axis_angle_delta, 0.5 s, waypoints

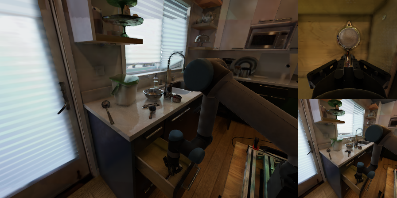R 481 83 -283, 0 0 -100, -100 0 0, 17. Camera 238 585 432, 62 -69 -37, -74 -67 2

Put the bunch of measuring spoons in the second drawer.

position: 3.2 0.1 19.0; rotation: -0.04 0.00 -1.00 8.2; gripper: 4.0
